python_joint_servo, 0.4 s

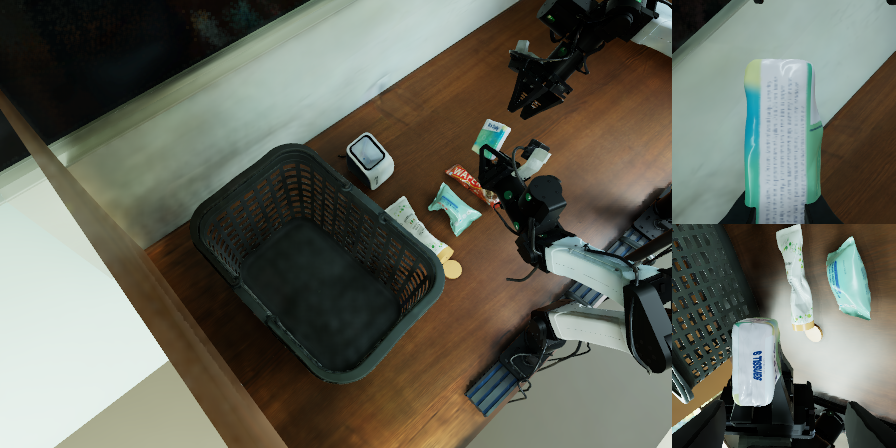R joints 24 115 128 -79 -37 52, 358 32 298, 4 68 -73, -30 -69 -66, 56. L joints -20 67 22 44 4 40, 352 116 241, 92 -39 -3, -32 -71 -63, 17. Camera 121 720 1011, 35 -28 -89, -64 -77 -1
right.servo_j([0.427, 2.003, 2.228, -1.387, -0.644, 0.901])
right.gripper.move(0.056)
left.servo_j([-0.344, 1.174, 0.385, 0.768, 0.064, 0.700])
left.gripper.move(0.017)

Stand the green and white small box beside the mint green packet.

right.servo_j([0.427, 2.007, 2.225, -1.387, -0.644, 0.897])
right.gripper.move(0.055)
left.servo_j([-0.391, 1.207, 0.329, 0.856, 0.012, 0.736])
left.gripper.move(0.012)
